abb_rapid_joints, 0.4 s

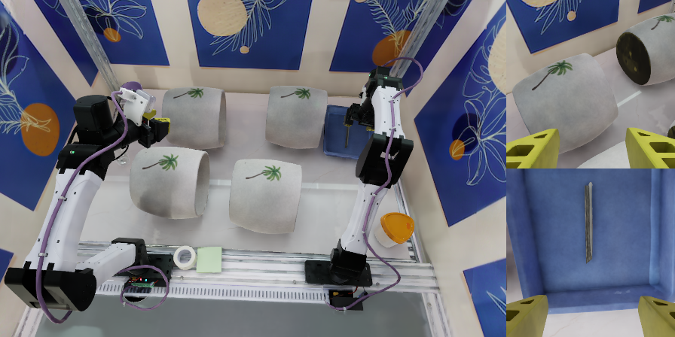R joints -11 132 129 -74 0 2, 491 -408 137, 23 -5 -97, -22 -98 0, 59. L joints -1 59 66 -33 27 16, 319 220 349, 79 -47 -39, -53 -85 -5, 43. Camera -180 -42 930, 51 1 -86, 3 -100 1
T_ROB_R: MoveAbsJ [-11.3,132.1,129.3,-73.5,0.4,1.5], vmax, fine, tool0;
T_ROB_R: g_MoveTo 59.2;
T_ROB_L: MoveAbsJ [-1.0,58.8,65.5,-32.8,27.1,16.5], vmax, fine, tool0;
T_ROB_L: g_MoveTo 43.2;

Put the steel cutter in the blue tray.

T_ROB_R: MoveAbsJ [-11.6,130.7,134.5,-81.6,0.6,0.8], vmax, fine, tool0;
T_ROB_R: g_MoveTo 59.6;
T_ROB_L: g_MoveTo 43.7;
